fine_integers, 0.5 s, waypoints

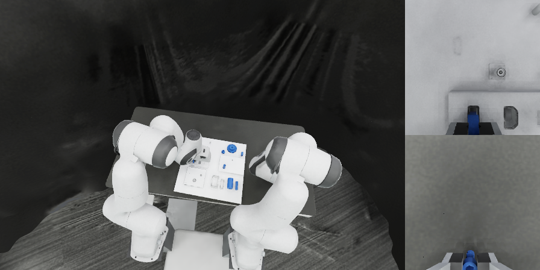R 349 -381 33, 0 0 -100, -8 -100 0, 11. L 393 68 42, 0 1 -100, -9 -100 -1, 8. Camera -155 -14 1215, 53 3 -85, 10 -100 2
34905,-38088,3320,31351,-1323,-76,1139,39334,6842,4190,-31260,1411,25,793

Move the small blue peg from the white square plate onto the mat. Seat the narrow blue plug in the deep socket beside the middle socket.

34916,-38093,3325,31351,-1260,-62,0,40150,6720,2990,-31407,1303,49,0
